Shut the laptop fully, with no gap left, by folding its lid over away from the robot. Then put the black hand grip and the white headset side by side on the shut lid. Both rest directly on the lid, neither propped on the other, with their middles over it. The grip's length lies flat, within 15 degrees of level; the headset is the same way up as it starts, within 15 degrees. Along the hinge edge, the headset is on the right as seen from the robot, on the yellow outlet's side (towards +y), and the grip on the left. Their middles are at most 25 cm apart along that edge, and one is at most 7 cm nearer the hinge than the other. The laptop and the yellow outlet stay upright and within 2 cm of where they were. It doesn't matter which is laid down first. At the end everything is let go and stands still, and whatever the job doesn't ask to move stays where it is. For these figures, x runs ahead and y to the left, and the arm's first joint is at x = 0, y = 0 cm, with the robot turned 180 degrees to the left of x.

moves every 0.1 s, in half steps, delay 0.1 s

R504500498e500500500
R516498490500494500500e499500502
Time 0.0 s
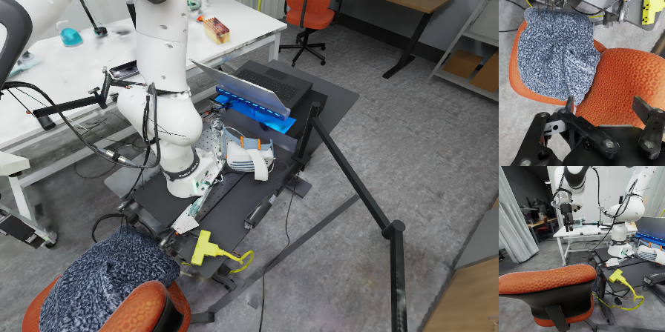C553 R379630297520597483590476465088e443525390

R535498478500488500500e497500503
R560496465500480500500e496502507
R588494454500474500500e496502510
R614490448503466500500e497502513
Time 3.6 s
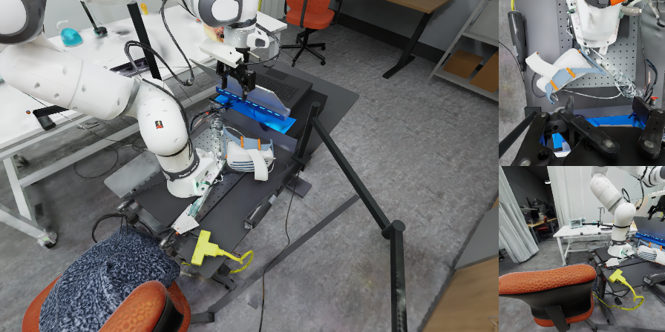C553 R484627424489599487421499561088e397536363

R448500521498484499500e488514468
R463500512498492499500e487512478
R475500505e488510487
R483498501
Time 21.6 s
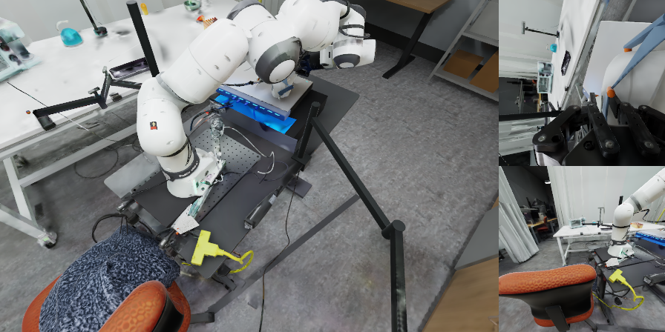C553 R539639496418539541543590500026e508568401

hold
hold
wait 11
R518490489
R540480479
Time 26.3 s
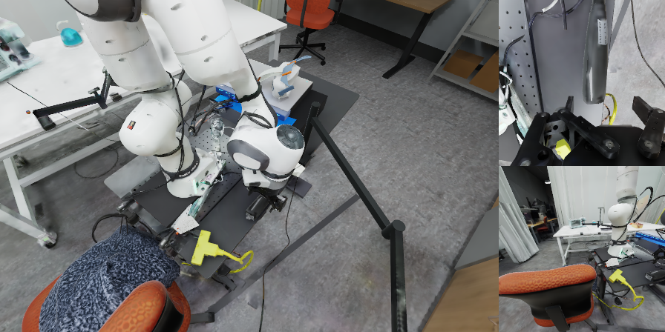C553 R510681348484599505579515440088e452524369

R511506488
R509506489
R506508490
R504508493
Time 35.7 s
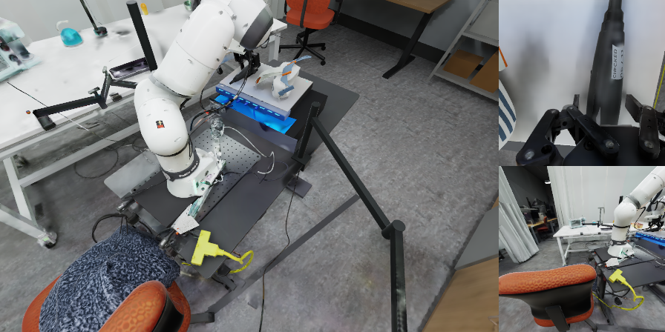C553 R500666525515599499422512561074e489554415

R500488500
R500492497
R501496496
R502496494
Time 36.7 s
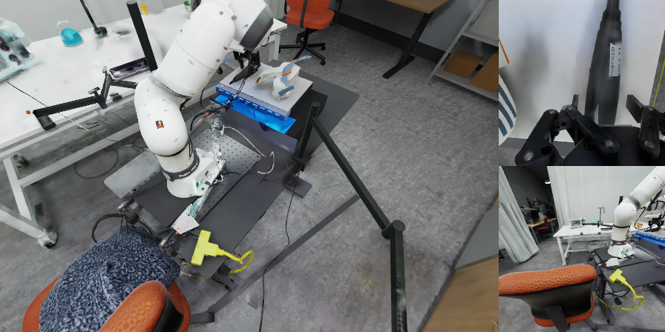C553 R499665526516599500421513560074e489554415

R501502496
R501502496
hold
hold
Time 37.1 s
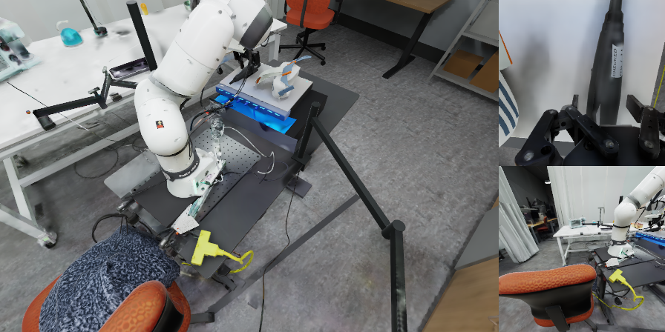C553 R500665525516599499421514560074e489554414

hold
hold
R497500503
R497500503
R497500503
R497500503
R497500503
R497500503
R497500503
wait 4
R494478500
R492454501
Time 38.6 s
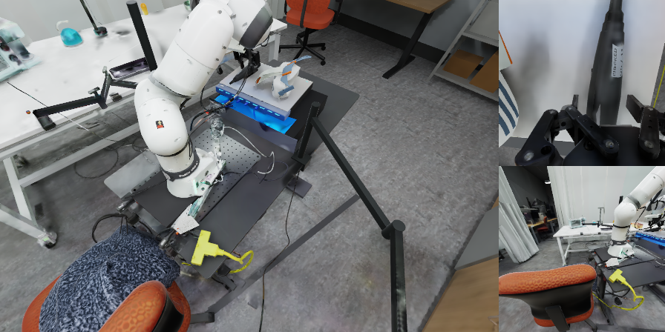C553 R500665525516599500421513560074e489553414

R487418499
R486390495
R497364479
R509348465
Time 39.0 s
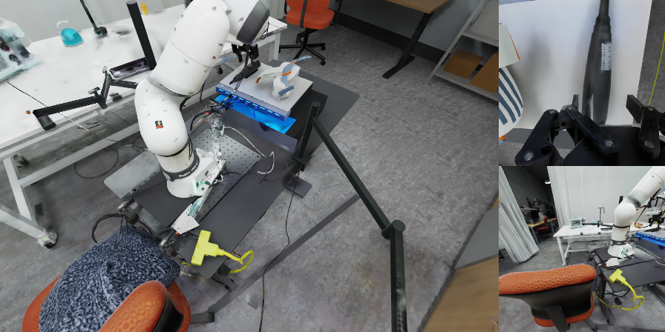C553 R497652526515599502421511560074e485548411

R522346453
R529350446
R528380450
R523408456
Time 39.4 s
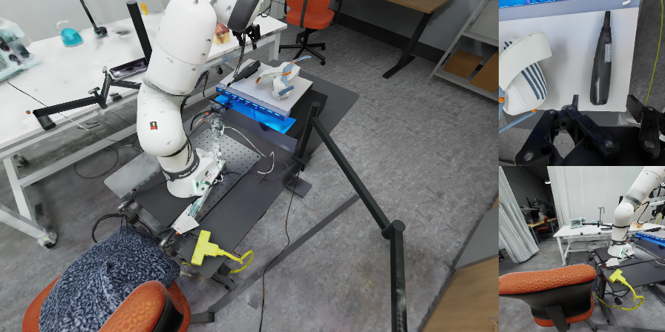C553 R500630521516599502421512561074e479540404

R514446469
R507472480
R502486486
R502492489
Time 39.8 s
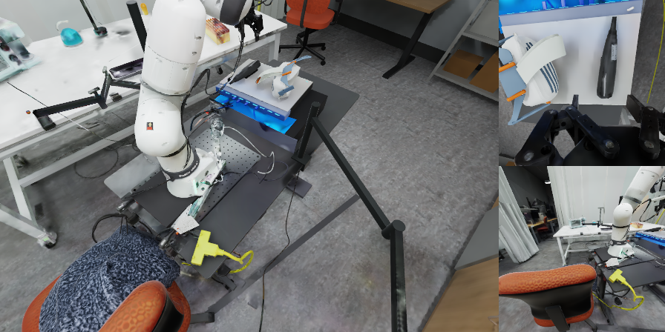C553 R501624519517599501421513560074e476536400

R502492489
R502492489
R502492491
R503494497
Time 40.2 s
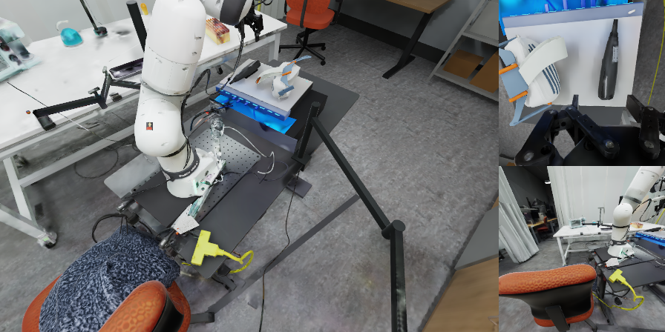C553 R501624517517599500421514560074e476536400

R502496501
R500498503
R499498504
R499500504
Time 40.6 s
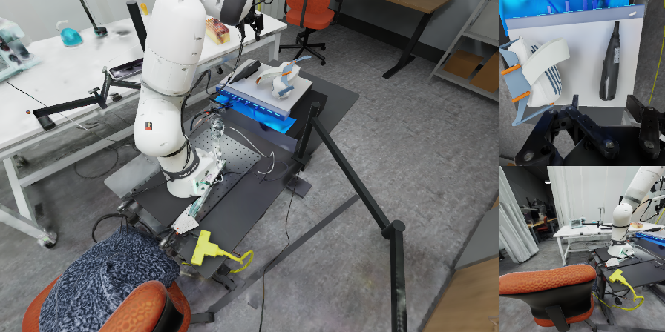C553 R502623517517599499421514560074e476536399

R499500504
R499502504
R499502504
hold
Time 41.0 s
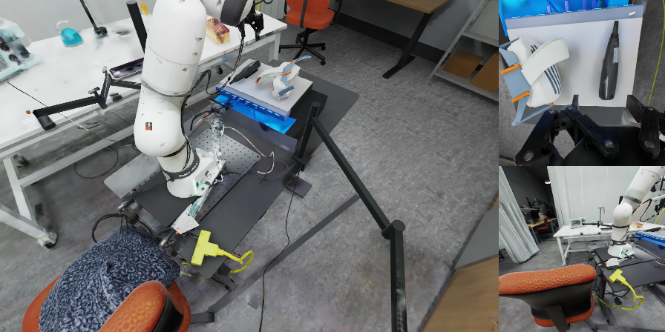C553 R502623517516599500421513560074e476536399

hold
hold
hold
hold
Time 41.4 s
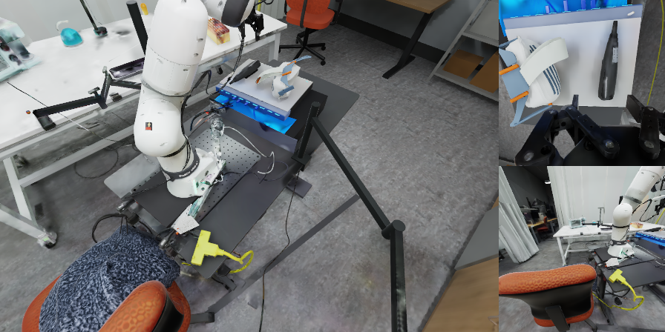C553 R501623517515599500421513560074e477537400

hold
hold
hold
hold
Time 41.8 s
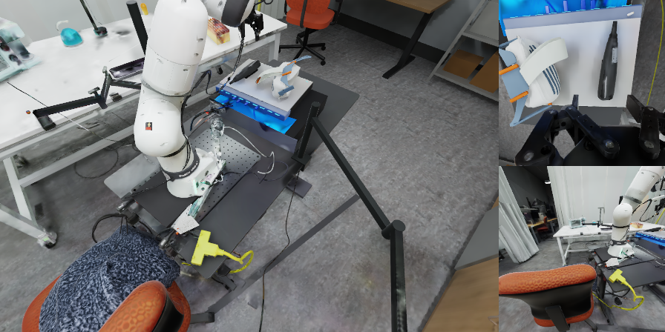C553 R501623517515599500421513560074e477537400

hold
hold
hold
hold
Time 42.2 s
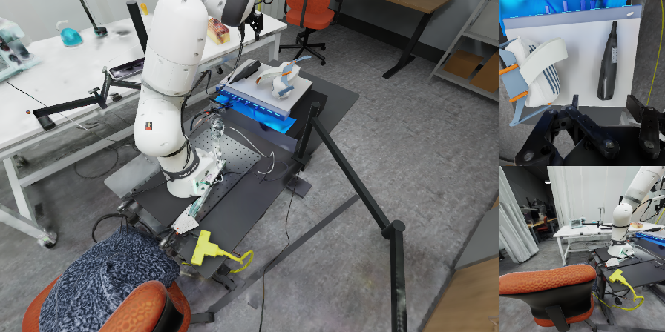C553 R501623517516599500421513560074e477537400

hold
hold
hold
hold
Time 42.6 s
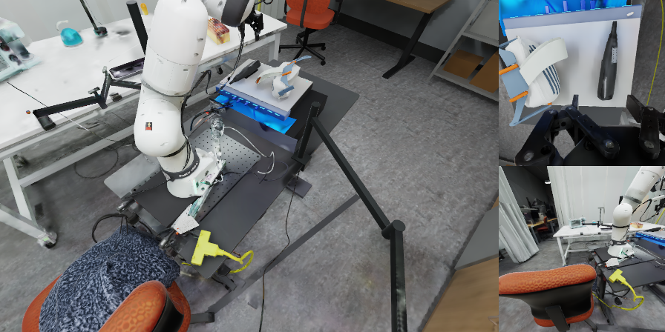C553 R501623517516599500421513560074e477537400

done
